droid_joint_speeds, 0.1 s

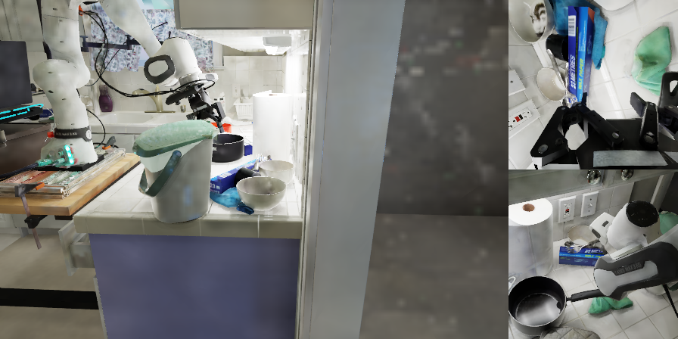R joints 3 7 -14 -141 -10 171 -65, 566 -100 156, 37 -11 -92, -85 37 -39, 71. Camera 754 -1189 396, -4 95 -32, 100 4 0

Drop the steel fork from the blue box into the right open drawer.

[-0.64, 0.52, 0.54, 0.78, 0.11, -0.17, -0.93, 0.49]
